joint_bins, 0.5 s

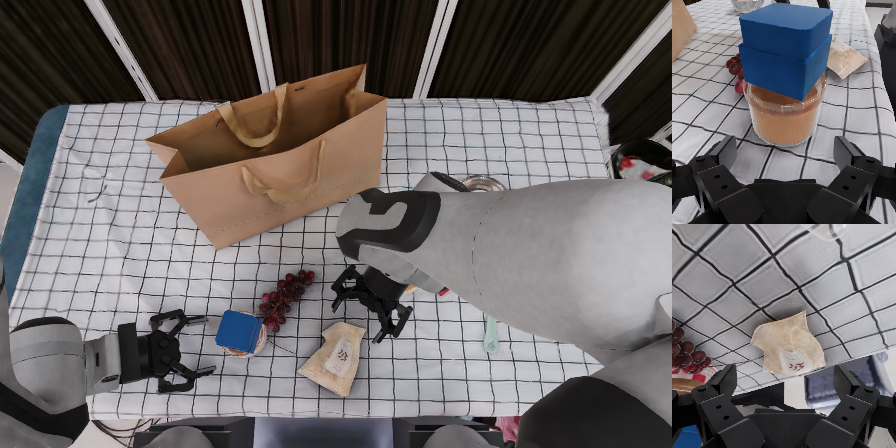R joints 16 5 1 -155 41 127 -25, 247 -70 76, -50 40 -77, -61 -79 -1, 85. L joints -1 20 35 -168 -76 110 143, 214 214 40, 23 -83 -50, -96 -27 -1, 85. Camera 131 -28 860, 37 -1 -93, -1 -100 0

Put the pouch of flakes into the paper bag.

130 134 131 127 135 135 124 255 128 128 128 128 128 128 128 255
